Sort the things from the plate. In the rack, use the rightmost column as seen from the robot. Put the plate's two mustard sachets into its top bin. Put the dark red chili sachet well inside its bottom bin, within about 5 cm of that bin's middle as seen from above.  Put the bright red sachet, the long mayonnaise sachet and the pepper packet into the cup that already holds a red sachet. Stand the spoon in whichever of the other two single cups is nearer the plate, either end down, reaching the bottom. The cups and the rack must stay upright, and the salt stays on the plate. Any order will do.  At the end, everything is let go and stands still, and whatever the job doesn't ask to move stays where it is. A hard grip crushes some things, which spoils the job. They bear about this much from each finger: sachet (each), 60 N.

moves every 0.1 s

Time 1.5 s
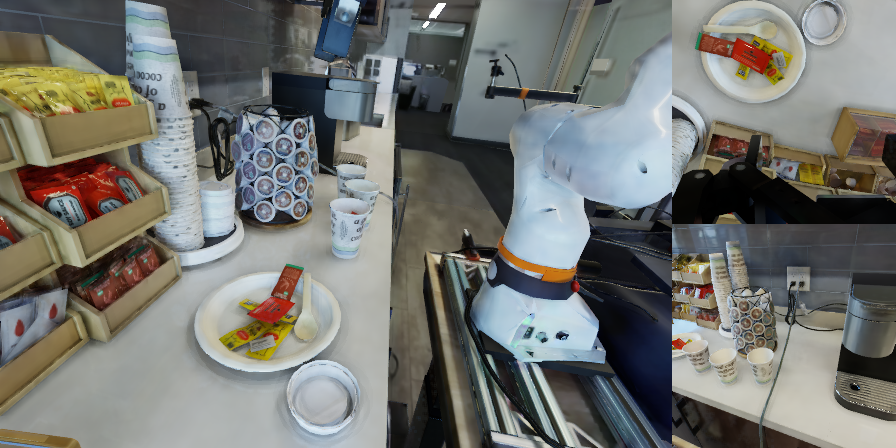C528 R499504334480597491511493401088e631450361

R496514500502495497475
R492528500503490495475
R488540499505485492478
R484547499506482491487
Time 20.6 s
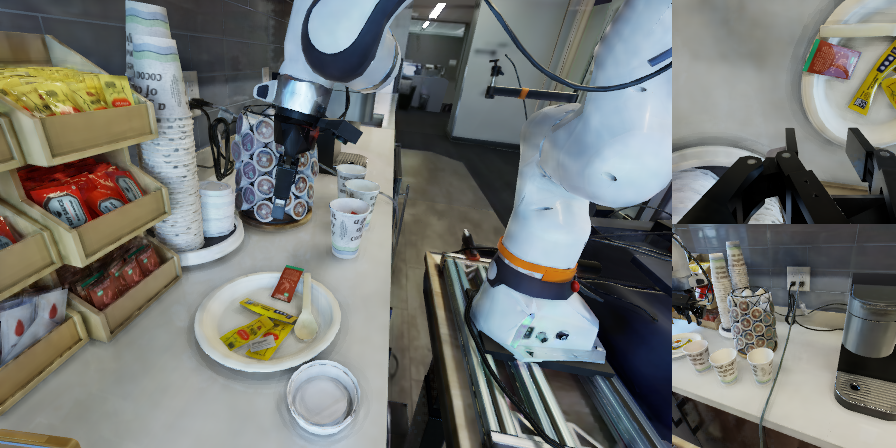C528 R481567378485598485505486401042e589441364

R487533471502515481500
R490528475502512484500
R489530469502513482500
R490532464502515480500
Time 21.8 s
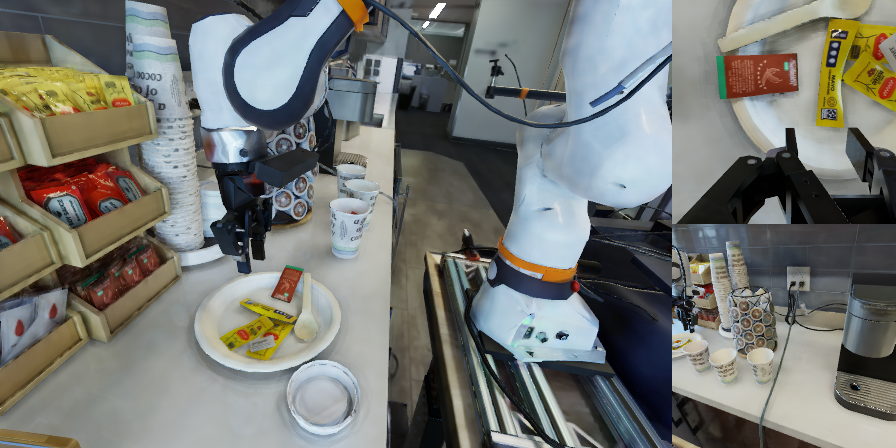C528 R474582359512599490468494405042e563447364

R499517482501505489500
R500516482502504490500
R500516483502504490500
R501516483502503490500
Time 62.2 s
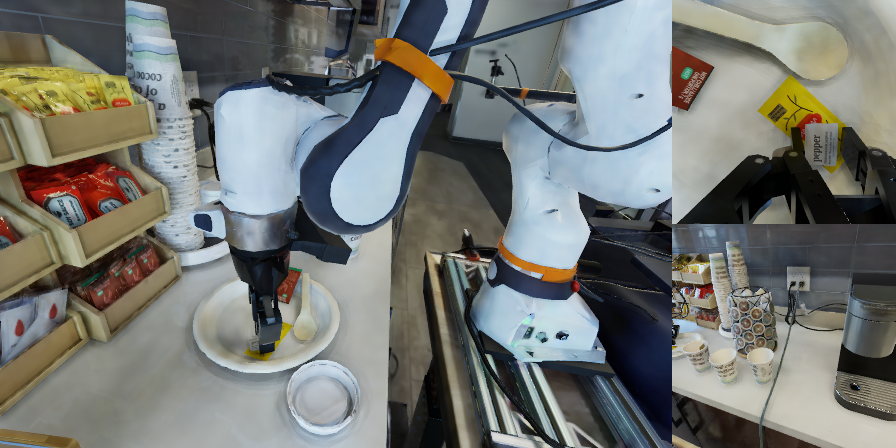C528 R484597334502600497534497406034e560448355

R502504501
R502504501500499501466
R503503501500499501466
R503504501500499501469
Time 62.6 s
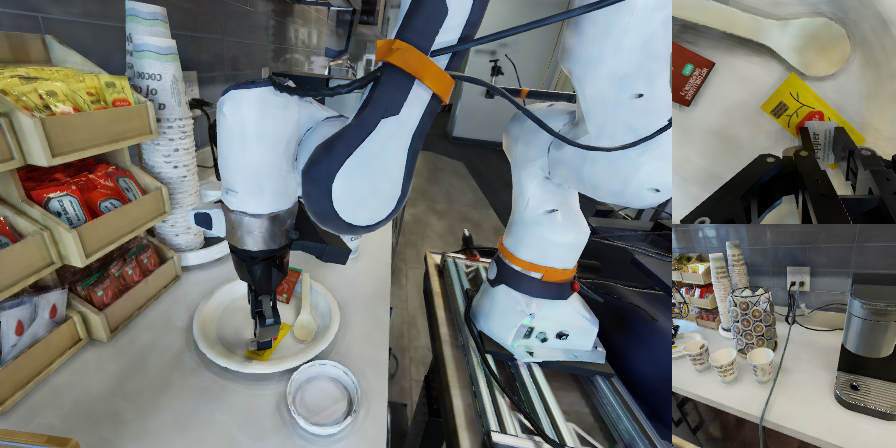C528 R483597334501600497534497406022e560448355

R505504501500499500478
R505504501500499500478
R505504501500499499478
R505504501
R505504501
R505504501
R505504501
R503497500
R501490500
R501472500
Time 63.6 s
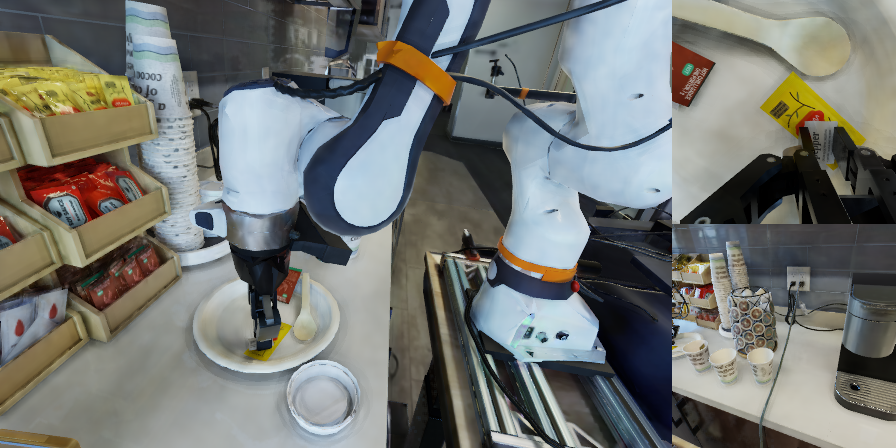C528 R483597334500600497534497406022e561447355

R501454500
R501455500
R501463500
R503476500
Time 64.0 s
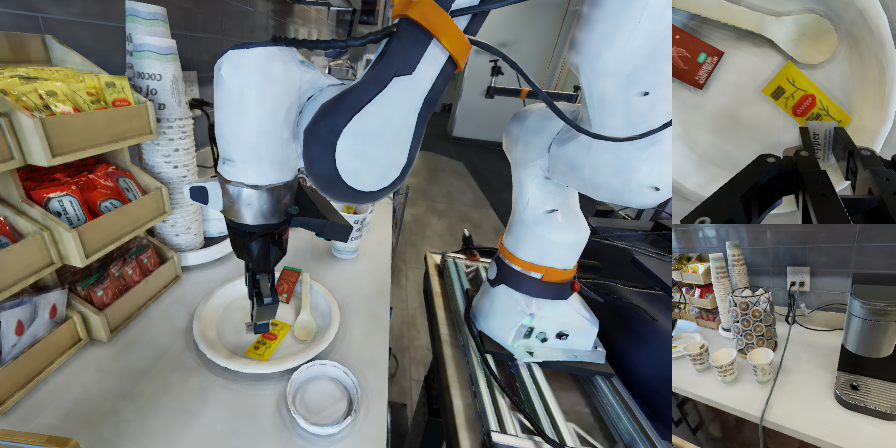C528 R482588334500600497534497406022e567445357

R504487501
R505493501
R504494501
R503493501
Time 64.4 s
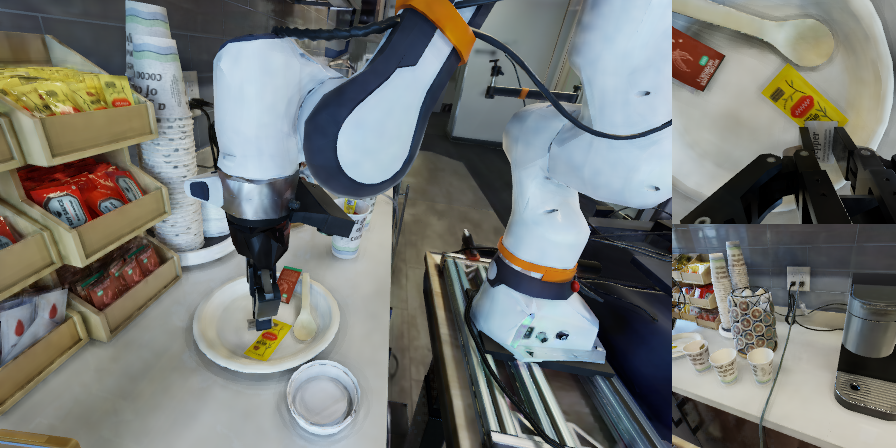C528 R483587334501600497534497406022e568445357

R501493500
R500494500
R499497500
hold
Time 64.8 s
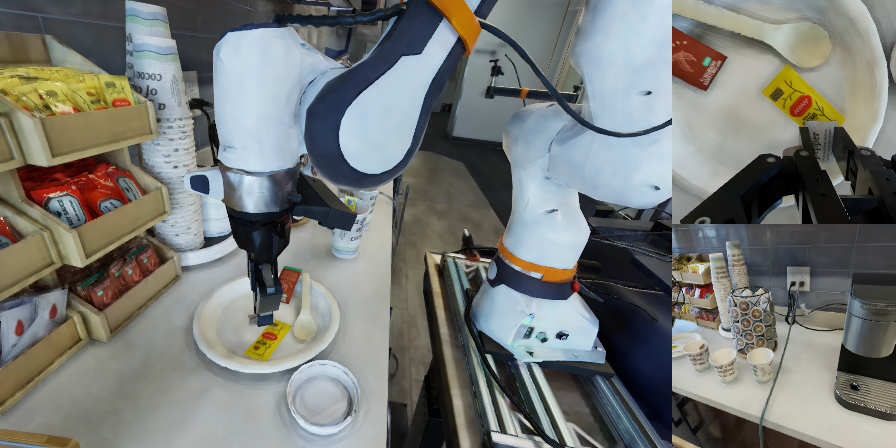C528 R483585334501600497534497406022e570444357

hold
R499502500
R499502500
R499502500
R499502500
R499502500
R499502500
R499502500
R499502500
R503494513500495500490
R507485526500489500490
R513473543500483501490
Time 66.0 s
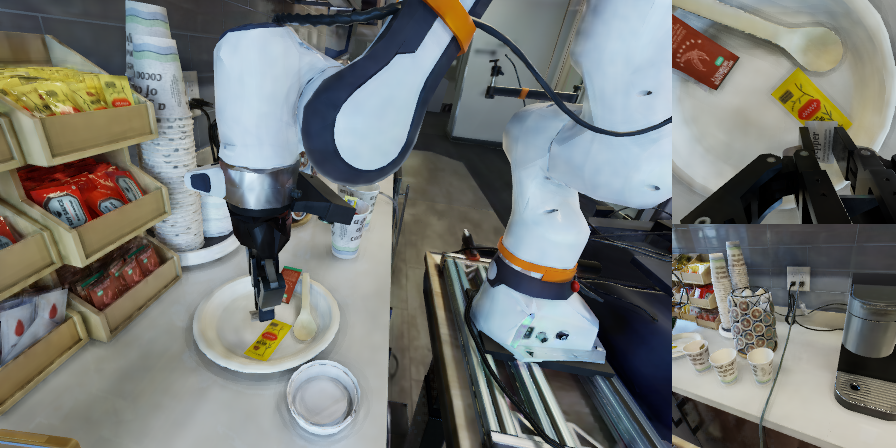C528 R484584338502600497541497409022e572444358

R518462554500480502490
R524455561500478502490
R528452562500476502490
R529452561500476503490
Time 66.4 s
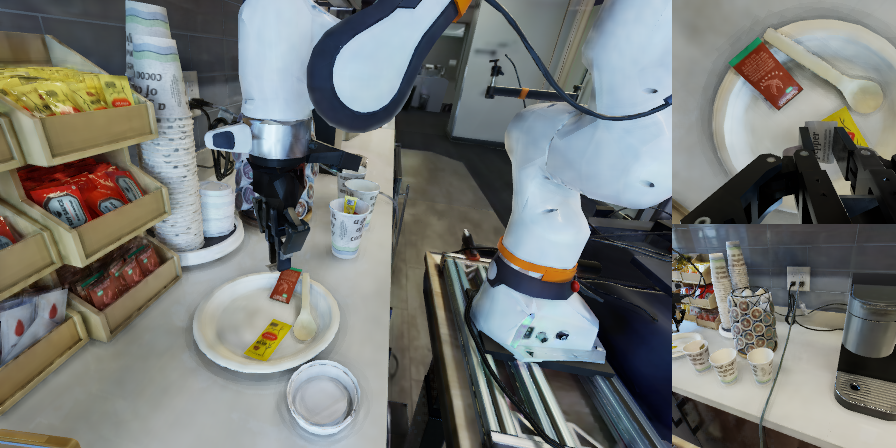C528 R487574356503600498560497420022e583442363

R529454559500475503490
R528460553500477503490
R526466546500479503490
R524471540500481503490
